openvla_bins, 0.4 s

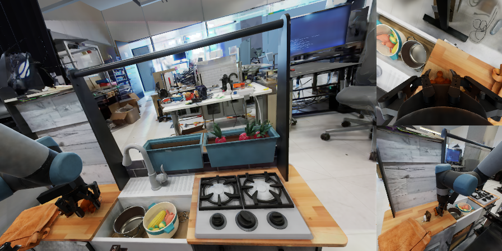R -373 314 574, 34 88 33, -89 41 -20, 50. Camera 564, -21 -90 -37

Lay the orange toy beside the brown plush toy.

99 70 83 128 128 128 149
